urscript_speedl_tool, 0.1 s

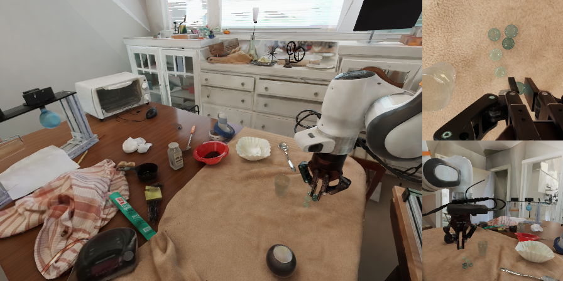R 295 456 427, 0 100 -1, 71 -1 -71, 16. Camera 529, -2 52 85, 100 3 0

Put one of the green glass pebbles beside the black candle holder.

speedl(in_tool([-0.137, 0.040, 0.008, -0.01, -0.05, 0.22]), a=5)
rq_move(255)
